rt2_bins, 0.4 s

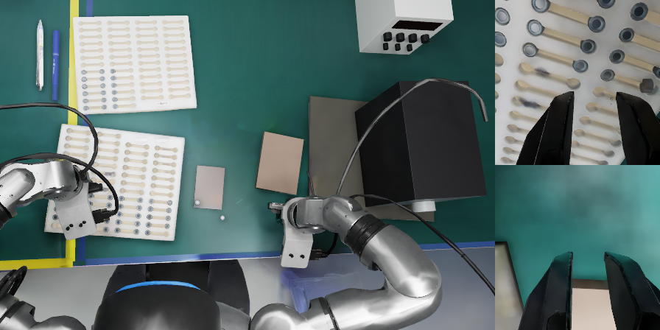R 171 -223 57, -1 0 -100, 12 99 0, 18. L 232 167 57, -1 1 -100, -23 97 1, 25. Camera 143 -6 846, 17 -18 -97, -4 -98 17

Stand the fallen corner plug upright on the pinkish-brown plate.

0 128 128 128 128 128 128 194 128 146 125 129 129 131 193
